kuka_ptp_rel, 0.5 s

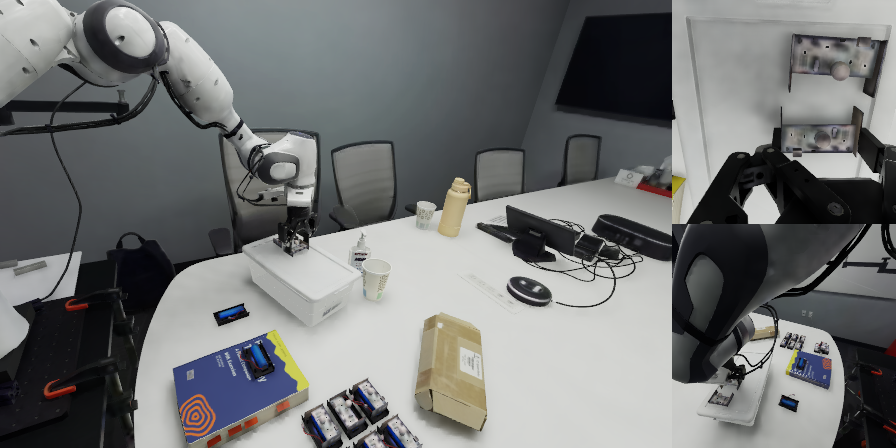R joints 33 55 -20 -89 23 140 72, 661 195 137, -1 0 -100, 94 34 0, 70. Camera 293 -611 664, 47 76 -45, 87 -49 8

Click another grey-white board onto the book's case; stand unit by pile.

PTP_REL {A1 0.33, A2 -7.32, A3 -1.01, A4 -8.29, A5 -1.34, A6 0.94, A7 -7.69}
GRIP(29.9)
